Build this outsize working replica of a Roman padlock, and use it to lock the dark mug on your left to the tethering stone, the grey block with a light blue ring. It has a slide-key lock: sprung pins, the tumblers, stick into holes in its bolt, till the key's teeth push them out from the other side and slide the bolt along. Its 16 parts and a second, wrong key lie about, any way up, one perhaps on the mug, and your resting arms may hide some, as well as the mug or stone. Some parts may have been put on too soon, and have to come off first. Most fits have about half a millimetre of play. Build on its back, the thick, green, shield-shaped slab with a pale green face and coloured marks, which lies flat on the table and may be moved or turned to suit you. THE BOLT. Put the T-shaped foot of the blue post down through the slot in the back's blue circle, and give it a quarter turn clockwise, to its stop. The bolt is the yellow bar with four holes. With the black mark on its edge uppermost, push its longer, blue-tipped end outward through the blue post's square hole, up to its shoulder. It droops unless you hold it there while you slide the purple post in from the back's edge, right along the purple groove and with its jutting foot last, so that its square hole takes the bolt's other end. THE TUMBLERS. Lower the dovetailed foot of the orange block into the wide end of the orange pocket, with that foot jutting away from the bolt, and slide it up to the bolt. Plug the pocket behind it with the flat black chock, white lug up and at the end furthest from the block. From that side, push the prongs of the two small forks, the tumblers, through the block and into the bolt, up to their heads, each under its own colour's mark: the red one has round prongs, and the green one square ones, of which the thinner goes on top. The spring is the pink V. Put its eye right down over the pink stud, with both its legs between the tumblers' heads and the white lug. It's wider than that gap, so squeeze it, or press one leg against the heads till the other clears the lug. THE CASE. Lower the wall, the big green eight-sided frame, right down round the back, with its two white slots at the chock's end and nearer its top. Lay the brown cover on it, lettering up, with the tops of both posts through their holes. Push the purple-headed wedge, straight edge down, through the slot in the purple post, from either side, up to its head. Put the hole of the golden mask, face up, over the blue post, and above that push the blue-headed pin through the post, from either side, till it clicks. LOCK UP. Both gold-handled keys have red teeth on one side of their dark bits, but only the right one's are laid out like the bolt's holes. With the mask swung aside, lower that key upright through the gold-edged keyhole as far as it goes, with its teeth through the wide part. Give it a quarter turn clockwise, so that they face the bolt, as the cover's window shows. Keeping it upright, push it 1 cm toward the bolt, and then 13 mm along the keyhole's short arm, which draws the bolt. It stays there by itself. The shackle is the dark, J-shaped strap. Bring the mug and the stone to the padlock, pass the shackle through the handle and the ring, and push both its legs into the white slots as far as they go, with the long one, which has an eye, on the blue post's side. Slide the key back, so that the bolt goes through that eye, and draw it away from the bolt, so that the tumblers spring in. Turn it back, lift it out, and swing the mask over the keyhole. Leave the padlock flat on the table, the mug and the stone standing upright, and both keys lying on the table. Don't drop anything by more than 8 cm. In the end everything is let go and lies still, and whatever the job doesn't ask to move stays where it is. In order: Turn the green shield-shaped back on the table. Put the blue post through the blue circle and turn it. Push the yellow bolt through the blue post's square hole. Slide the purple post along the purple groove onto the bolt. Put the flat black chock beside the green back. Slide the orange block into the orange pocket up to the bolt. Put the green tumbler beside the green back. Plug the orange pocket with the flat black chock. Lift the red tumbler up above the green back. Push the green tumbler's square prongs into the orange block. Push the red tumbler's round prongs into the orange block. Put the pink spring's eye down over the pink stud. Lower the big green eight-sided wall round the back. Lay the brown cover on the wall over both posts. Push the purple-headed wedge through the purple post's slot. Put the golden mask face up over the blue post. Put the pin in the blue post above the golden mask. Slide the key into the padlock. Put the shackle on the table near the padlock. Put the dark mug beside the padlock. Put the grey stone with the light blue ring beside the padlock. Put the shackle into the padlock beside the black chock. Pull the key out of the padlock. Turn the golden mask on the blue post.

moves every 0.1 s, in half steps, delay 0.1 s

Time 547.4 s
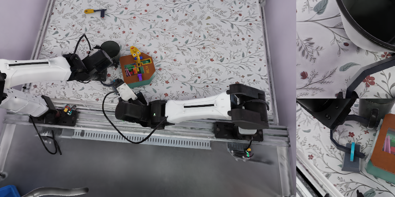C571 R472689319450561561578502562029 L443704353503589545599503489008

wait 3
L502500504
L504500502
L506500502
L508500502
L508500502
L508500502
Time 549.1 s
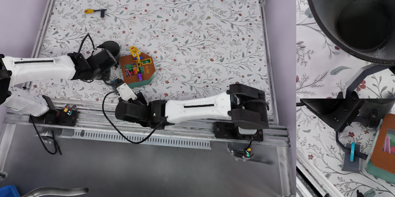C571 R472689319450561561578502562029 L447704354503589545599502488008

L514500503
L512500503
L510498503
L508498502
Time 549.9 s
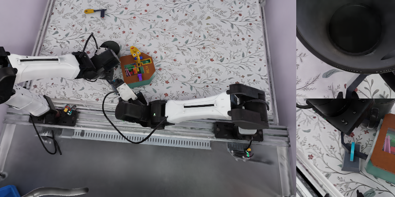C571 R472689319450561561578502562029 L450704355503589545599503489008

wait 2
L500500500
L500500500500500500519
L500500500500500500519
L500500500500500500517
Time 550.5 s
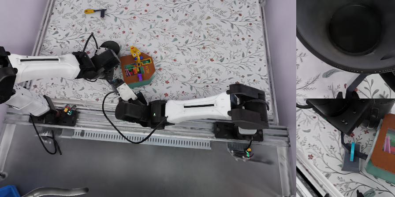C571 R472689319450561561578502562029 L450704355504589546599502489025

L496504498
L490506497
L492506496
L492506496
L492506496
L492506496
L492504496
L492504496
L492504496
L492504496
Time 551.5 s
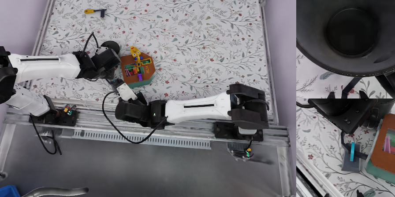C571 R472689319450561561578502562029 L451704355504589546599502489026

L494504496
L496504496
L496504498
L496504498
L496504498
L498502498
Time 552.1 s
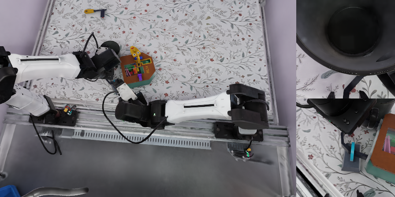C571 R472689319450561561578502562029 L450704355503589545599502489026

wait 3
L502488494
L501476488
L499456480496506498500
L501436478494512494500
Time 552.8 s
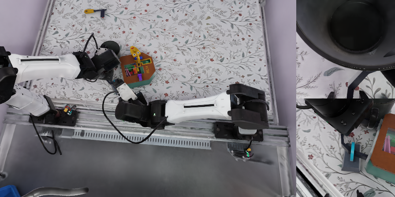C571 R472689319450561561578502562029 L448705353501590544599505488026

L505426482489524487500
L513430485485536483500
L513444487481546481500
L515452489481550481500
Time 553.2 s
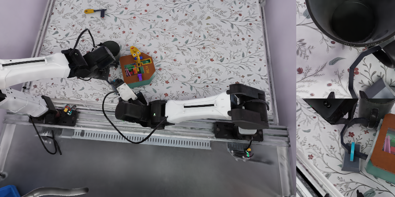C571 R472689319450561561578502562029 L447696351509592539598500478026

L521452489485556479500
L527446488490560475500
L531440490496562470500
L532438492500562468500
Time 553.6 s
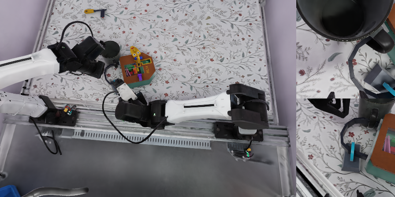C571 R472689319450561561578502562029 L446693350522593530591492458026

L532436492504562466500
L532436492508562465500
L529434490512560465500
L529432488516560465500
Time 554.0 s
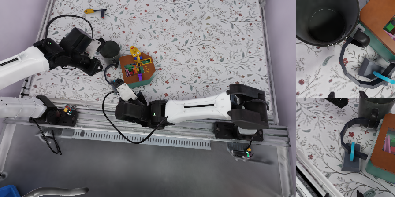C571 R472689319450561561578502562029 L446687351538589524577483439026

L527430488520558465500
L525430488522558465500
L523430487526556464500
L523430487528556464500
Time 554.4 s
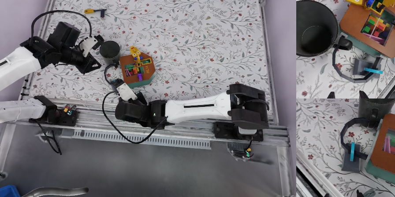C571 R472689319450561561578502562029 L447680351553582522561481423026

L523428483532554464500
L521430483534554464500
L519430481536552466500
L517432481538550466500
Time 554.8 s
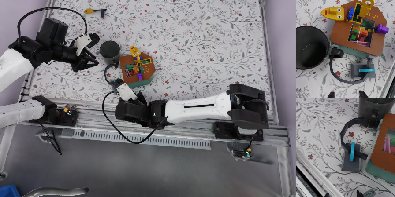C571 R472689319450561561578502562029 L446672350566572521543487411026

L517438481536546470500
L517440481534542470500
L519452485527534476500
L519462487517526481500
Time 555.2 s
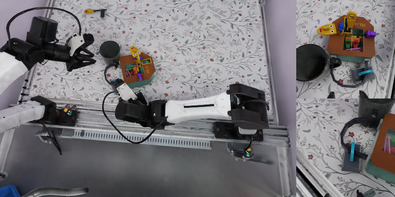C571 R472689319450561561578502562029 L446667349574564520529497404026

L519470489511520483500
L517474491509516485500
L516474493507512486500
L514476495505512486500
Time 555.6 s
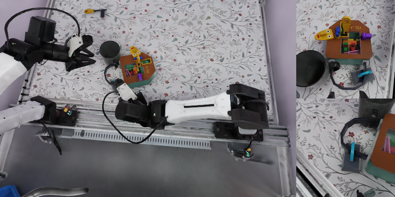C571 R472689319450561561578502562029 L447666348576562519524499403026

L514478495505510486500
L510482495503508490500
L508486496502504494500
L504492498
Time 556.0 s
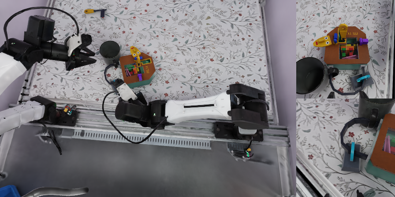C571 R472689319450561561578502562029 L448664348580558517521500402026

L502496500
hold
hold
hold
R509492523496508498515 L508516502490490507500
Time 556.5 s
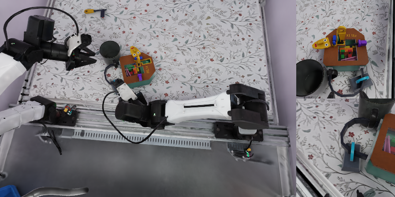C571 R472689319450561561578502562029 L448663348580557516520500402026

R517482545494516496515 L514534503479478511500
R528468564492526496510 L518548505473470516500
R535456582490532497500 L515558509471462520500
R541462576490532495500 L507560516473460520500
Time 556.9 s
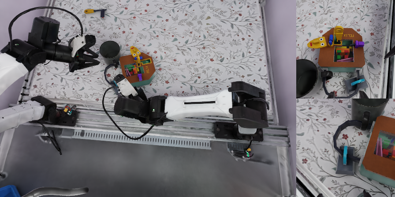C571 R474686326456564563583502555044 L452666346578561515526491404026

R550462571490532493500 L503558518477458519500
R556464567490532493500 L503556520479456517500
R560462565489532491500 L503554518481456517500
R564460568490534493500 L505554518481452517500
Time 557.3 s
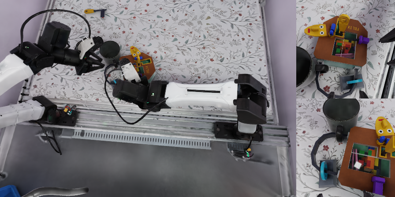C571 R480680336468568566591502542044 L454672346571568518540483410026

R568460568490536493500 L505554518483448517500
R559470555492530492500 L503548518487454515500
R547494551494522492500 L503550518489448513500
R533518550496516492500 L503548520491442511500
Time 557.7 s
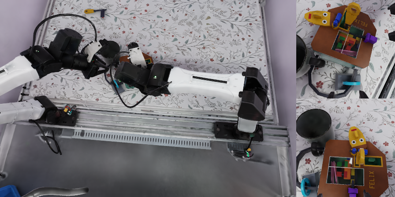C571 R487674345478571567596502529044 L457678345563574523555478419026

R522524539498510494500 L501540518494452508500
R512522525498506496500 L501536518496446504500
R505520512 L501534522498440502500
R500518506 L505536516500434500500
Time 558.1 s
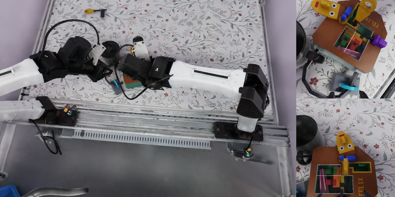C571 R490675350482571568597501525044 L459682345557576531570476432026

R500518504 L507536512500436498500
R500518506 L497526520504442496500
R500518504 L493516524506446494500
R500516504 L493512522508448492500
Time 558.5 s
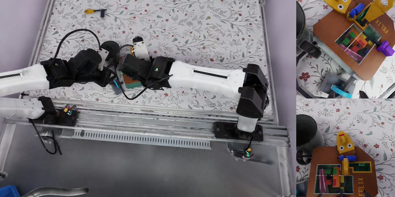C571 R489676350482572568597501525044 L462686343551577540581473449026

R500510504 L497512516510452491500
R500504502 L493514514508460494500
L491512515510460493500
L491510515510458491500
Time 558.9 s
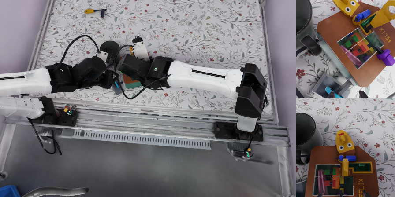C571 R489677350482572567597501524044 L464687342548574547587468461026

L491508513512464493500
L487508517510470495500
L483506523510476499500
L483504523510482501500
